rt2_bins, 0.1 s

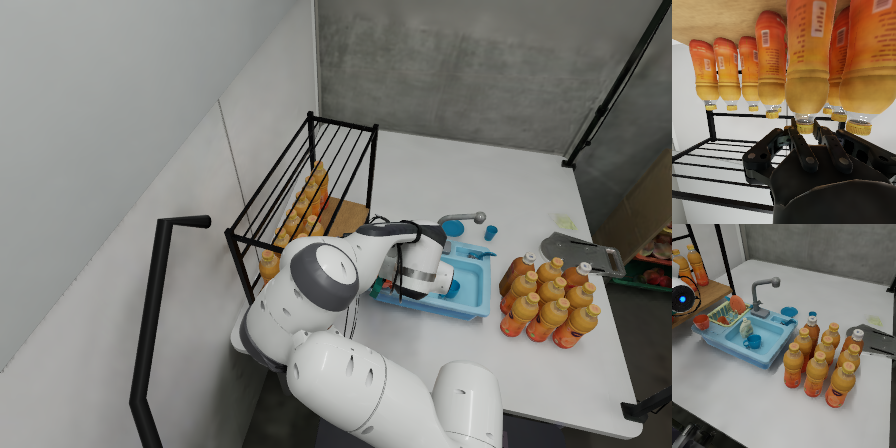R 495 285 308, 30 94 -13, -95 30 0, 31. Camera -149 173 1152, 65 9 -76, 13 -99 0

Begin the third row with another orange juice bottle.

0 128 128 128 128 128 128 255
